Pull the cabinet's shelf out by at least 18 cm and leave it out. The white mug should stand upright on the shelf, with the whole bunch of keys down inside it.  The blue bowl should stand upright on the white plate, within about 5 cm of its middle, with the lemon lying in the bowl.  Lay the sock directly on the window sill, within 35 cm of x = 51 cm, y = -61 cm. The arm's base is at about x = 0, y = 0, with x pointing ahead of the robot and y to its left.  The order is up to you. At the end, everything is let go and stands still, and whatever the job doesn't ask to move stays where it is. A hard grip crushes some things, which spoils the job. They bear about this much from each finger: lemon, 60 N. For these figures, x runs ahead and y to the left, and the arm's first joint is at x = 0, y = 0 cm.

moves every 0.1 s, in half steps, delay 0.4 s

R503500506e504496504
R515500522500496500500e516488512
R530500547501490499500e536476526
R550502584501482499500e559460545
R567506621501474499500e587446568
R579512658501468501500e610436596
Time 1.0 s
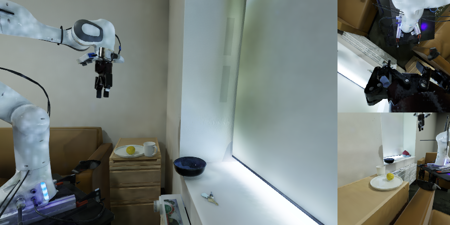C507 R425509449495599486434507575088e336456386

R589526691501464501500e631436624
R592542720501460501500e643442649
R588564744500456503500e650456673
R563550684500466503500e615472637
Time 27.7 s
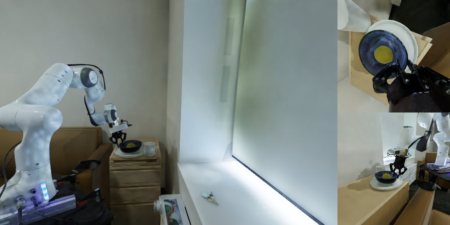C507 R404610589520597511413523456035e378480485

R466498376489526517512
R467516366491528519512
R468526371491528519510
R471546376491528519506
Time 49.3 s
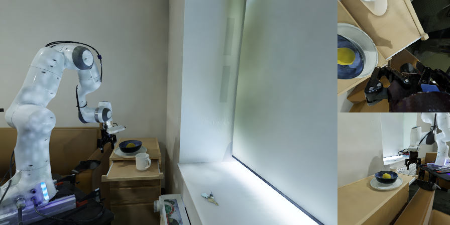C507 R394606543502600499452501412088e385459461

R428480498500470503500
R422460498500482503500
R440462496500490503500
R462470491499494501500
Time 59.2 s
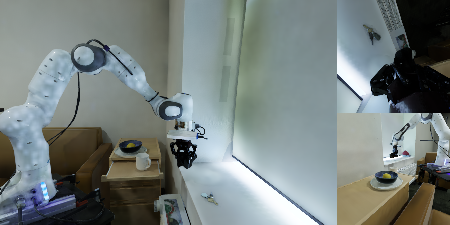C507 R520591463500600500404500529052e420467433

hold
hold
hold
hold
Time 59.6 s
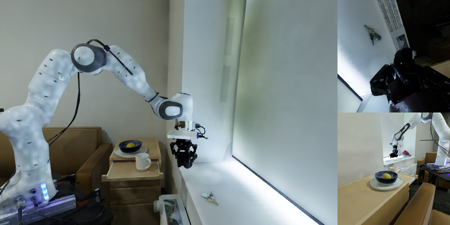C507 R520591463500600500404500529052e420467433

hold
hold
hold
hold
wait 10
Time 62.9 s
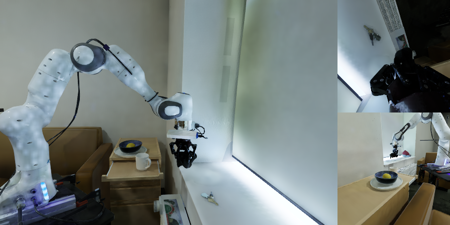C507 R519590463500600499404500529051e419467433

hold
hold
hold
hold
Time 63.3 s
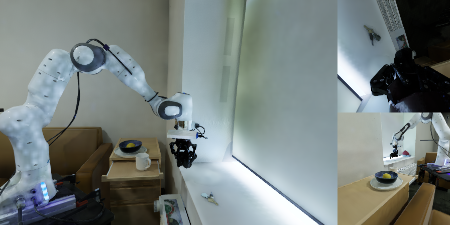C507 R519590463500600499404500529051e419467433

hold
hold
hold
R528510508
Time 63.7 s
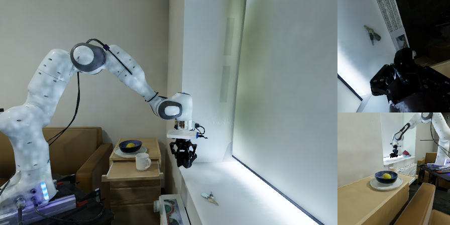C507 R520590463500600500404500529051e419467433

R557518515
R583526523
R598540527
R601552530
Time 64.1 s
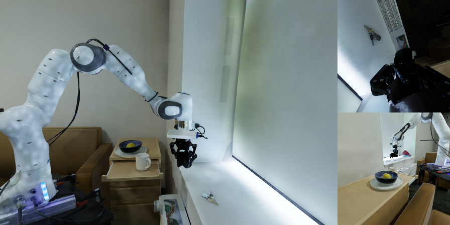C507 R520590463500600500404500529051e420467433

R600556528499500507490
R583574523499500507490
R566588518
R550596514
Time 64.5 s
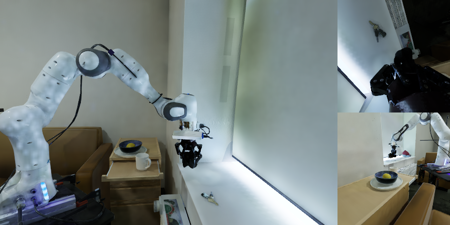C507 R528592465502600500404502529051e425473435

R533582509
R524562506
R519540507
R516524504
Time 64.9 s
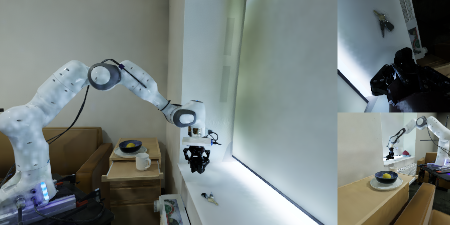C507 R539602468502600500404501529051e433485437

R510512504499500501537
R504512501500500503537
R503510500500500503537
R501508501500500503529
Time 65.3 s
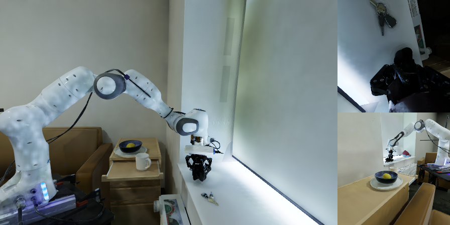C507 R541611468500600500404500529051e437493438

R501504501500500503521
R501502501500500503512
R501482501
R501462501
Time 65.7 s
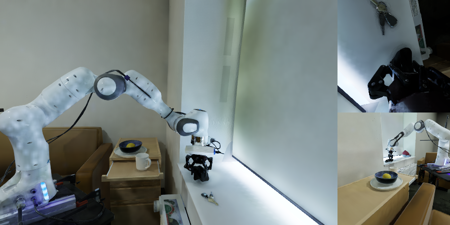C507 R541611469501600500404501529071e437494438

R504448476509492503500
R503440450517486502500
R501452426530476503500
R496470411538470503500
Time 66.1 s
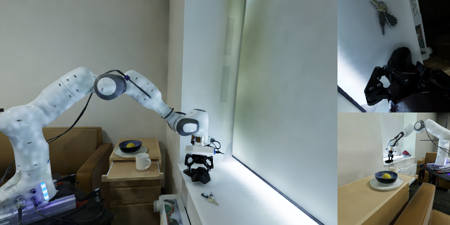C507 R541611469501600500404501529088e437494438

R492484407544466503492
R493492414547464500492
R497494422548462499482
R498494429549462497488
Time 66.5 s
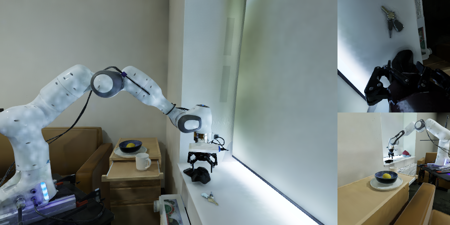C507 R545604462502600507403501523088e437490432

R500494436548462499478
R504496446545466499487
R512496461541470498488
R519478460530480498500
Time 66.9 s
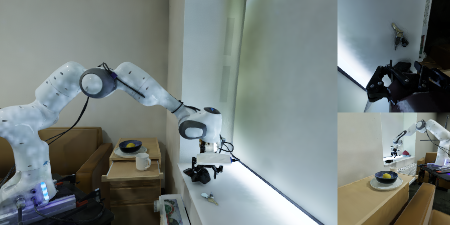C507 R546603447500597525401498510078e438489418

R523460453521486498500
R519460468514490500500
R515466487511492500500
R509482505511494500500
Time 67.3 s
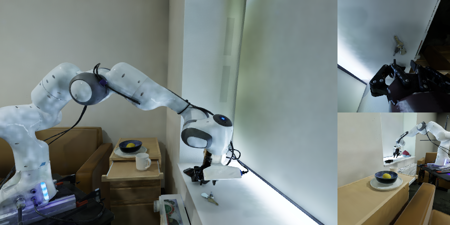C507 R545603434496590543400498493055e438493405

R505492515510494501500
R502496516510494501500
R503496511510494501500
R504496507508496500500
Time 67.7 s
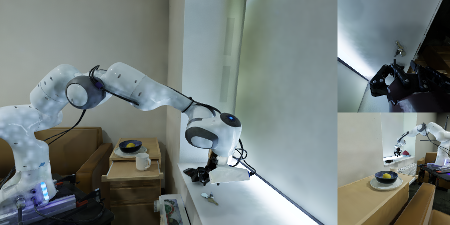C507 R547598427495589546400500491055e438495401

R503498503506498500500
hold
hold
hold
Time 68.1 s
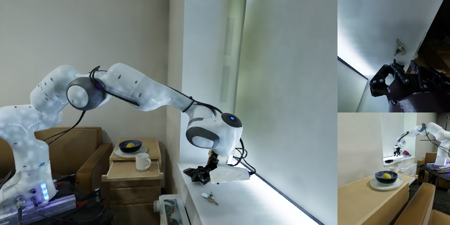C507 R547598429494588548401499489055e439496401

hold
hold
hold
hold
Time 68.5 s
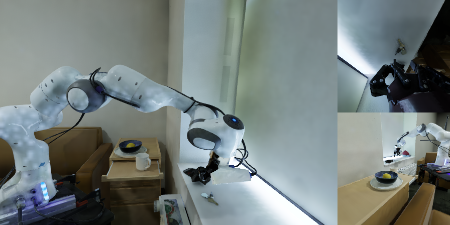C507 R548598429494587549401500489055e439497401

R500526500
R504552501
R504578501
R508594500
R516586498
R518572498497502494500
R521552498496502493500
R521538498494502494500
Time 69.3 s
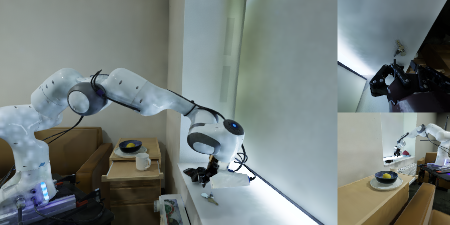C507 R546603430492586551401498488055e440500400

R520528499494502494500
R520524499494502494500
R518522498494502494500
R517522497494502494500
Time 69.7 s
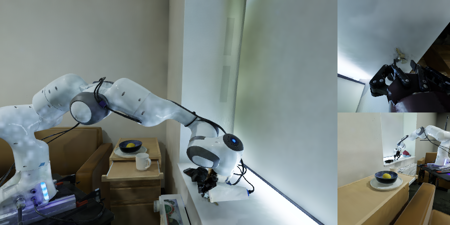C507 R546613430492585552401498488055e442506400

R517518497494502494500
R517516497494500494500
R514512497494500494460
R514508497494500494460
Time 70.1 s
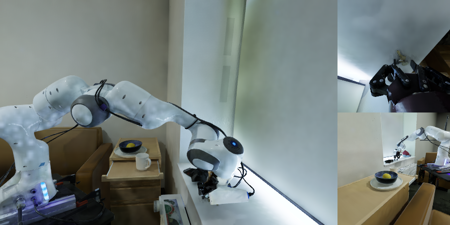C507 R546615430492585552401498489055e442508400

R511508497493500496460
R511506497493500496460
R510506498493500496466
R507506498493500496472
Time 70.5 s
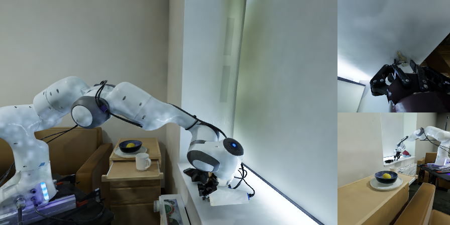C507 R546616430492585552401498489048e442509400

R506506497493500496472
R506504497493500496472
R506488497493500496490
R506472497493500496490
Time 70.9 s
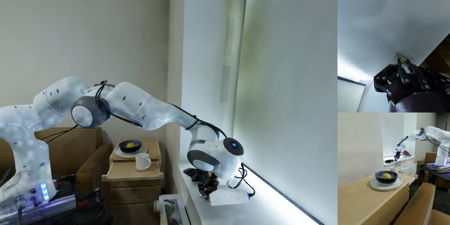C507 R547616430493585552401498489028e442509400

R493432496493500496490
R482394496494500497490
R442376494494502497490
R405372493
R371382488494502503490
R352392484493502502490
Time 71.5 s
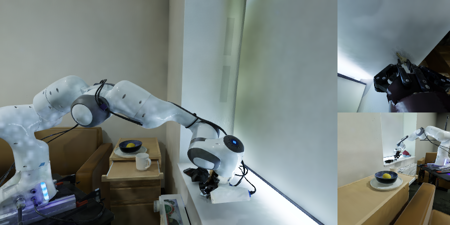C507 R548612430494585552401500489028e441506400

R378430486493502502490
R411462490492502500490
R442488492491502497490
R466504495493502496490
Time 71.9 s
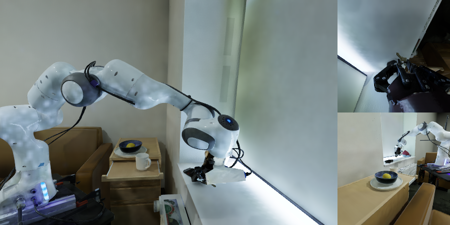C507 R543596430494585552401500489028e436492399

R477506498494502497490
R484504496496504496490
R486500495
R487498496
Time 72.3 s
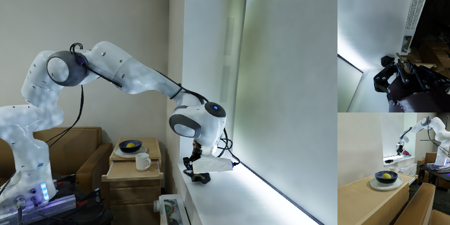C507 R530587429492585551401498488028e427477398

R489498497
R494500500
hold
R503504503
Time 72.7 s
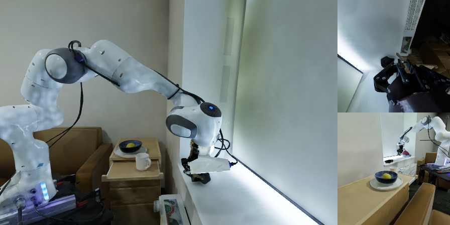C507 R529588428495586550401500490028e426475399

R504504501
R506502503
R506502503
R504502501
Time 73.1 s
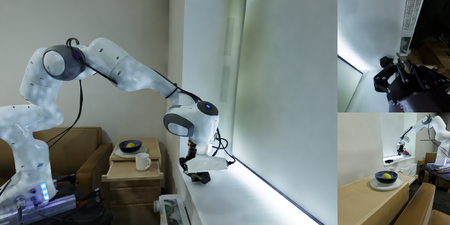C507 R527587428495587549401500490028e425473399

R504502501
R504502501
R504502501
R503504508499498501490e506506503
R496510527493492502490e507504515
R486520553484484502490e511500535
R473532584475474503490e511496558
R458540611463466501490e508490582
R443544633453462500490e503484602
R430542646448456494490e492476619
R416532655443450487490e477468629
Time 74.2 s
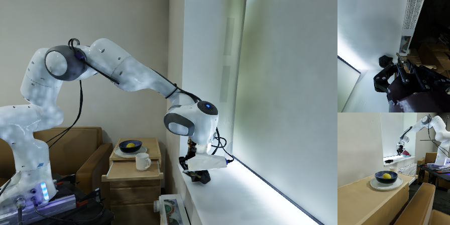C507 R527588433493588548401500485028e425473402

R408518658441444480490e458460634
R397504661443440473490e441456635
R391494664447436466490e427452629
R383484664454434462490e413452621
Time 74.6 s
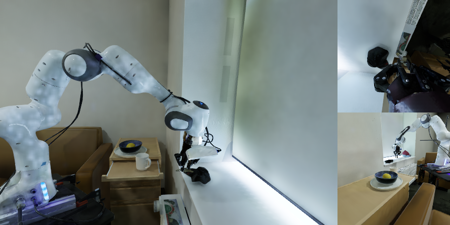C507 R521594452485594532406496467028e428474413

R374478665461432457490e402452609
R367472661468432456490e395454593
R360468654476432455490e392454579
R355464644483434457490e391458562
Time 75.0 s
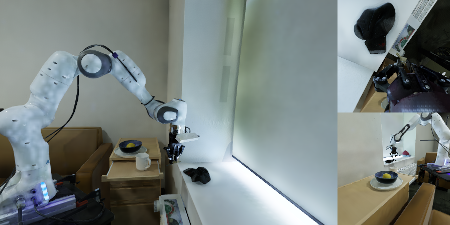C507 R505599486493600499423494436028e422470436

R355464630489438462490e395460547
R360464610493442466490e403462532
R371466590498450470490e413466519
R390470567501458476490e427470508
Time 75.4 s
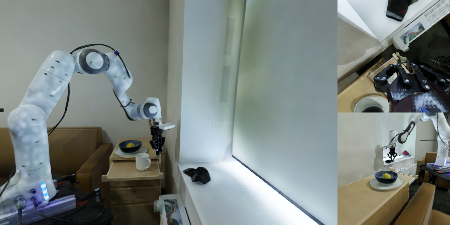C507 R483597516516598486452495413028e409466452

R416474545502468480490e442474500
R450478521502480486490e460480495
R480482501503490489490e476484491
R501484490503498491490
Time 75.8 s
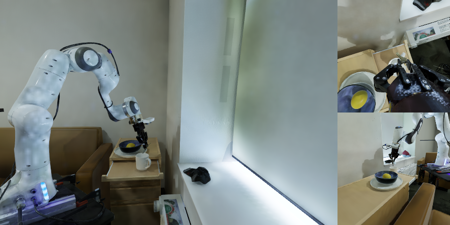C507 R460594538534594491481498402028e396462459

R511486486501500493490
R510486487503502494490
R508486488503502494490
R505486489503502494490
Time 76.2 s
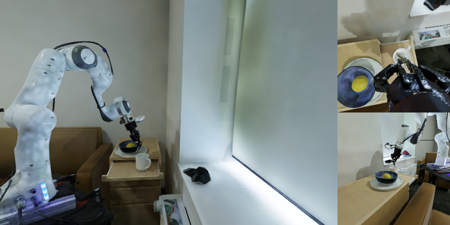C507 R450593544540592496493499400028e390460461

R504488490
R500490494
R497494497
R499498499
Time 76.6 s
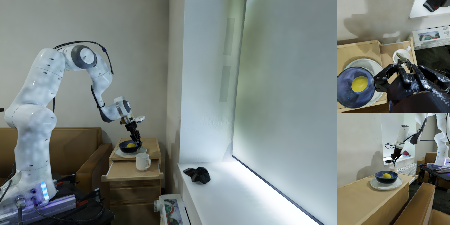C507 R451593543540591496493499400028e390460461

hold
R501504501
R503504503
R503502503
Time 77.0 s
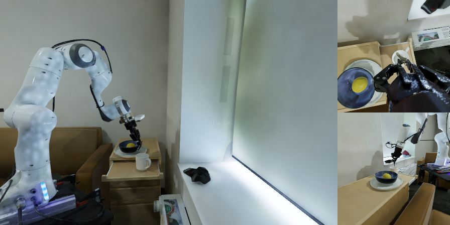C507 R451591542542591497492500400028e389459459

R503502503
R503504503
R502502504
R502502504
R521526504
R541548503
R547554503
R537576508
R523590511
R510584512
R505592513
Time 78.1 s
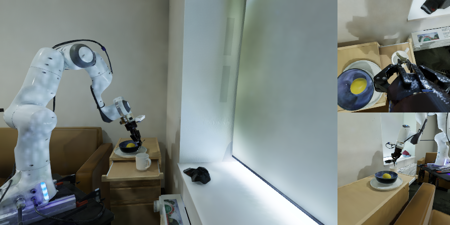C507 R453593541542591497493500400028e390460460

R503594514
R506584514
R505572513
R507556513
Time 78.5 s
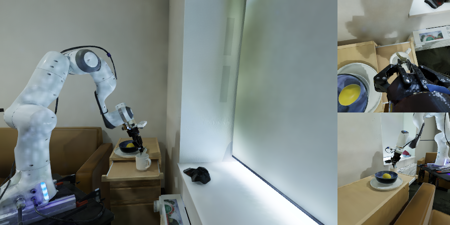C507 R455604540542591497493500400028e394465465

R509540511
R509530511
R507518510500500497514
R506510508500500497511
